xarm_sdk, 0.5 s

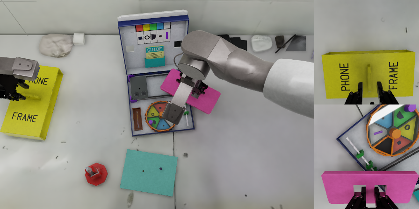R 488 -110 67, 12 -7 -99, 50 86 0, 15. L 464 383 104, -3 -22 -98, -99 13 0, 28. Camera 149 -1 863, 34 -1 -94, 0 -100 1
right.set_servo_cartesian([487.6, -110.5, 66.5, 179.9, 7.9, 149.8])
right.set_gripper_position(186)
left.set_servo_cartesian([464.4, 383.4, 104.2, -179.8, -12.7, -97.7])
left.set_gripper_position(341)

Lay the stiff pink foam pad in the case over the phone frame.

right.set_servo_cartesian([502.5, -52.6, 61.9, 180.0, 8.0, 170.8])
right.set_gripper_position(0)
left.set_servo_cartesian([464.3, 383.3, 104.1, -179.8, -12.7, -97.7])
left.set_gripper_position(335)
